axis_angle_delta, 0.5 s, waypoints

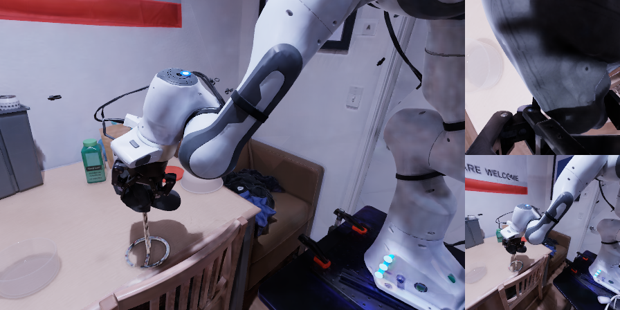R 477 450 272, 41 14 -90, -44 -84 -33, 66. Camera -77 633 652, 68 -60 -42, -64 -77 6

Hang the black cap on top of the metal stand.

position: 0.2 0.2 -2.8; rotation: 0.59 0.51 -0.62 0.6; gripper: 2.7
